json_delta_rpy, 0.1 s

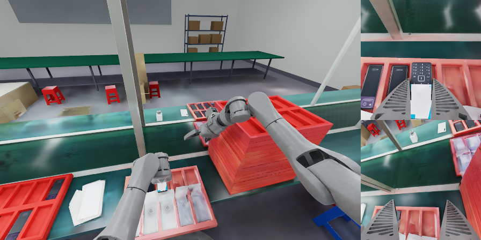R 506 -76 266, 43 37 -82, 20 -93 -31, 120. L 393 118 66, 44 8 -90, 20 -98 1, 53. Base. Camera -111 25 806, 83 -2 -55, -1 -100 1

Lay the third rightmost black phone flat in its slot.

{"left": {"position": {"x": -0.4, "y": -2.3, "z": -0.3}, "grip": 0.10}}
